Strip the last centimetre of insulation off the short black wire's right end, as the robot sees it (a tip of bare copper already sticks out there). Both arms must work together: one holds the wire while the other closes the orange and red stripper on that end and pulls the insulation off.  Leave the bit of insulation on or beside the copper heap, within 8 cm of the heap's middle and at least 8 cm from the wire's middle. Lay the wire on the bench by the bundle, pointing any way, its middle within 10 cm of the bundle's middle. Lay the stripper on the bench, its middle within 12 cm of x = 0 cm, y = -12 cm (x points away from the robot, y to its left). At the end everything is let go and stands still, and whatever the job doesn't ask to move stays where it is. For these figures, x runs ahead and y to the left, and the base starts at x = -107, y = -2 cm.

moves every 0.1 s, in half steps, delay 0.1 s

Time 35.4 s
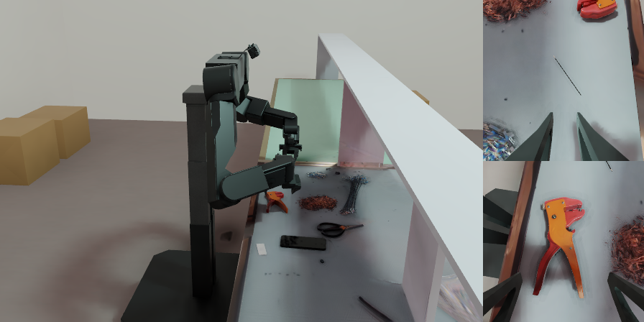C520 R535679664497587550600499506099e489639582 L554682738497583444400501508026e502624812

R492516499 L471512471496470502500
R488520499 L470510465494470503500
R490522501 L478508466496470500500
R492522501 L481506470496470500500
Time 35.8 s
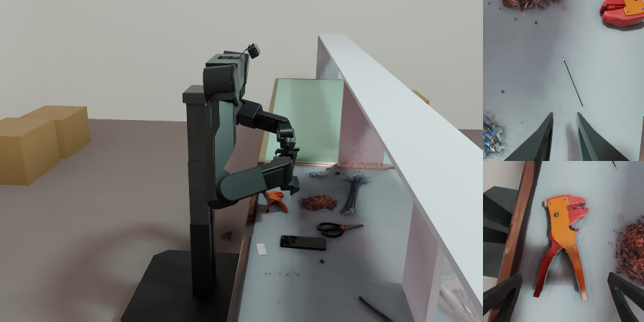C520 R533682664498587549600498507099e488640582 L552685734509583445401501485026e494628810

R494514505 L482502478496484500500
R496512502 L484504482498488500500
R496512502 L493506487500480498500
R496514502 L484508480496482500500
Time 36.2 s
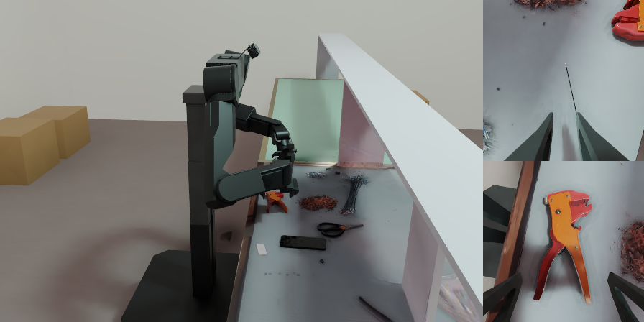C520 R533684663498587549600498507099e487640583 L551687731518582446405501470026e486631807

R494510505 L482504484498490502500
R498508504 L495502492500490500500
R496510504 L495504492500486498500
R496512502 L487510487498482500500
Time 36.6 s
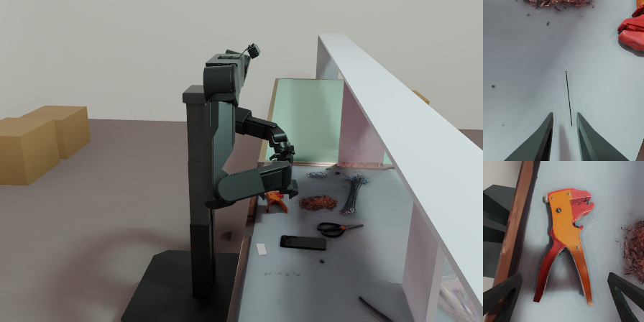C520 R532685664498587549600498507099e486641583 L550688729523582448408501461026e481634803

R496510502 L484508484498484502500
R498508502 L491502491500492500500
R498506504 L496496496
R498504504 L496496500
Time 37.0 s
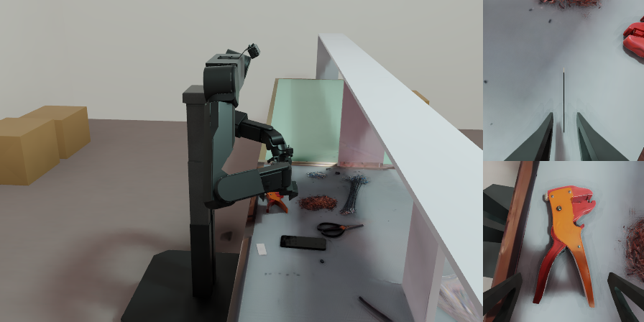C520 R532686663498587549600499507099e486641583 L548690727527582449412500453026e477637800

R498504504 L496498500
R498504502 L496498500
L496500500
L496500500
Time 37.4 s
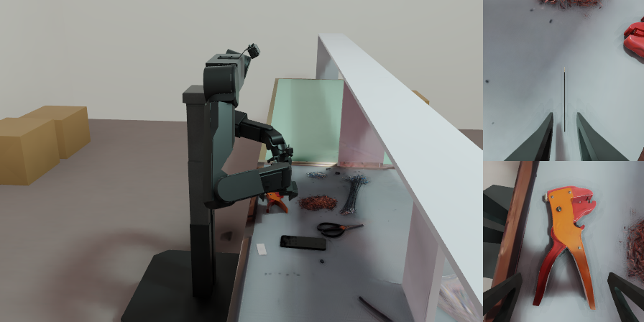C520 R532687664497587550600499507099e486641584 L548690727527582450412500453026e476637800

hold
hold
hold
R500508500 L503504494
R498516500 L509508487498498502500
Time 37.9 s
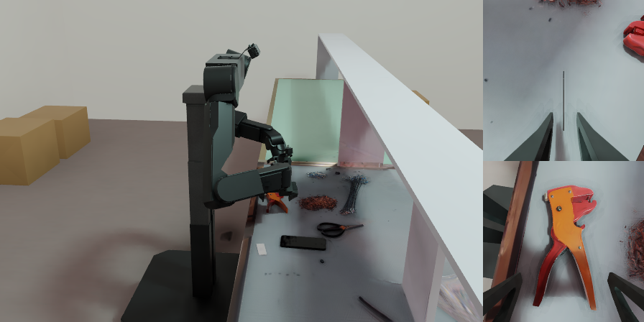C520 R532687664498587550600499507099e485641584 L548690727527582450412501453026e476637799

R498520500 L510512485
R498518500 L511516491
R500510500 L512512497
R498508500 L508510499
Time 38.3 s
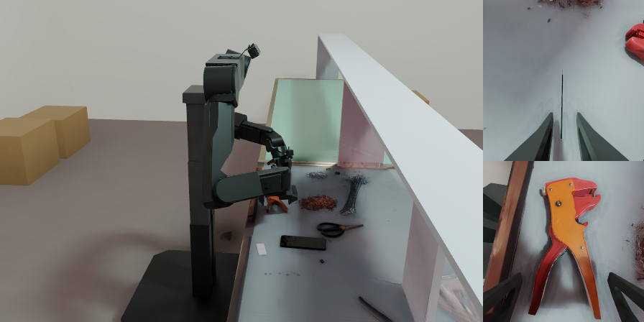C520 R532691664498587550600499507099e485642585 L548692725527582450412499452026e476639797

R500510500 L508510497
R500512500 L506510497
R500510500 L506510497
R500504500 L508508497
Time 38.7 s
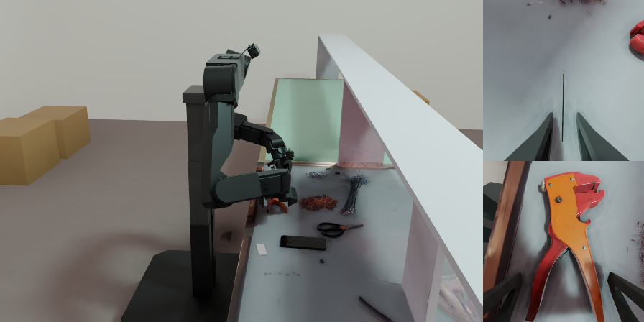C520 R532693664498587550600499507099e484643586 L548693726527582450413499452026e476639797

L506508497
L508506497
L506506497
L508506497
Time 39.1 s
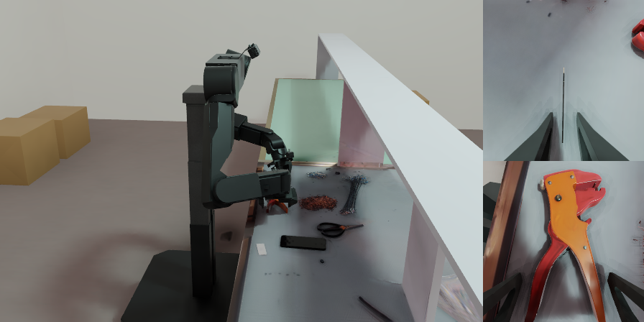C520 R532694664497587550600499506099e484643586 L548694726527582450413499451026e476639797

L508506497
L508504497
L506504497
L506504497
